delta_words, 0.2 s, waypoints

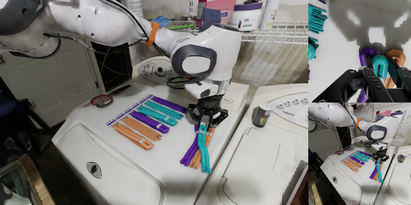R 154 419 424, -6 100 2, 94 6 -32, 30. Camera 446, -5 57 82, 100 8 0

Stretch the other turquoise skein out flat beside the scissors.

R left 4 up 30 near 12 cw 1 close 30
